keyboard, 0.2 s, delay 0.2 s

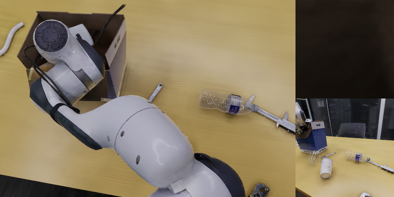R -265 854 441, -19 93 31, -95 -26 20, 49. Camera 989, 0 94 34, 100 0 0

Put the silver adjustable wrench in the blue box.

> d1 r39 s1 q1 l1 x1
